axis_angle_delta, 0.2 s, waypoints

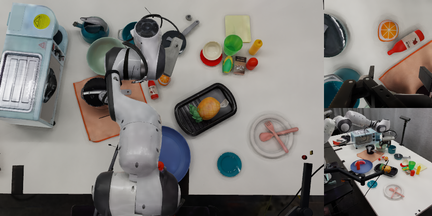R 731 -28 140, -1 0 -100, -95 32 1, 77. Camera 302 -82 1384, 21 1 -98, 2 -100 0

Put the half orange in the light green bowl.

position: -0.8 -2.8 -1.3; rotation: 0.02 -0.01 1.00 4.5; gripper: 7.7
